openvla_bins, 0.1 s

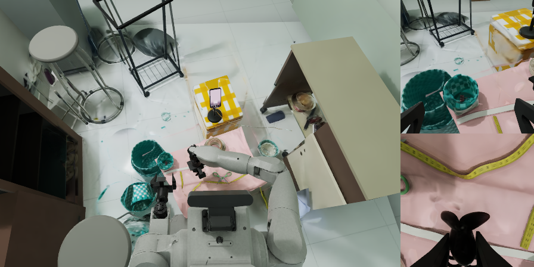R -15 233 1458, 10 60 79, -92 36 -15, 26. L -200 235 1286, -2 -70 71, 100 0 3, 89. Camera 1511, -1 -41 -91

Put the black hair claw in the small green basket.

123 125 127 127 133 140 0 128 128 128 128 128 128 251
